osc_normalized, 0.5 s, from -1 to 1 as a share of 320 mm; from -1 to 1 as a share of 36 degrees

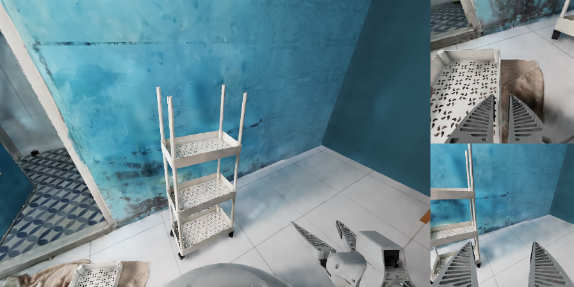R 331 -255 535, 93 1 -38, 1 -100 -1, 118. L 322 471 57, 68 14 -72, 11 -99 -9, 29. Base. Camera 39 26 989, 86 -1 -52, -2 -100 -2

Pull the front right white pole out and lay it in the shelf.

[0.000, 0.000, 0.000, 0.000, 0.000, 0.000, -0.97, 0.050, -0.036, 0.220, -0.001, -0.024, -0.028, 0.50, 0.000, 0.000, 0.000]
